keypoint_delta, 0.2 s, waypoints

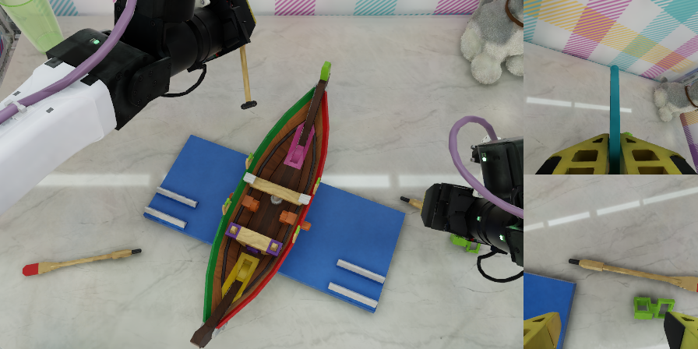R 273 606 254, 4 86 51, 98 7 -20, 67. L -41 431 460, 42 47 78, 83 -55 -11, 5. Camera 714, -2 89 46, 100 2 0

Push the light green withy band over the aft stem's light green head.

R529537512498531439506521433 L499501500498500500506495500
